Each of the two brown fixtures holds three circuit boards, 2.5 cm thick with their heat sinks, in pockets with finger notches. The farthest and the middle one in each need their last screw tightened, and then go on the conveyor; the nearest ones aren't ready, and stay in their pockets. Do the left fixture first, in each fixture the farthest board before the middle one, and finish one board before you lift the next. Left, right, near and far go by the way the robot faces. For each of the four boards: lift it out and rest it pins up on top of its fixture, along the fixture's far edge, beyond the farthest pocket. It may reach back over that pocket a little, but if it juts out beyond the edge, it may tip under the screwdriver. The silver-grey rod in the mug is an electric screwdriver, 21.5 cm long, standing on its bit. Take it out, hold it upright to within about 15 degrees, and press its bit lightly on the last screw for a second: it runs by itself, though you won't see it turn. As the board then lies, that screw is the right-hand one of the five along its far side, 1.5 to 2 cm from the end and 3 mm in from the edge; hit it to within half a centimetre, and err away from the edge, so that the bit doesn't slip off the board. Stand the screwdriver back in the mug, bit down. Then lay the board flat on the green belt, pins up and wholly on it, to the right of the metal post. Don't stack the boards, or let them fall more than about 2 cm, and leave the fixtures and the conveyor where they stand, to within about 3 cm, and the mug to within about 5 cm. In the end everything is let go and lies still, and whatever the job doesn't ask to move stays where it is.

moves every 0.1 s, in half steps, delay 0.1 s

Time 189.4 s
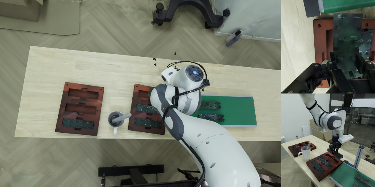C575 R578717291501600497486497401040e565582198

R582466433510494496490
R582464436510494496490
R586462440510494496490
R587462445510492496490
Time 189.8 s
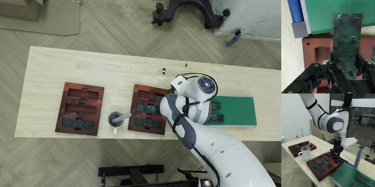C575 R589717281501600498487498401040e569578193

R589462449512492495490
R590462453512494495490
R594460458512494495490
R594460460510494496490
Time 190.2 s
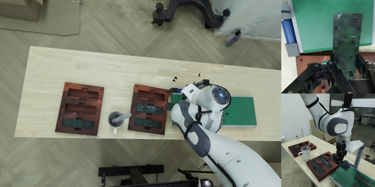C575 R602715274502600499488499401040e573575189

R596460466510494496490
R599460472512494495490
R597460476512494495490
R597462479510494493490
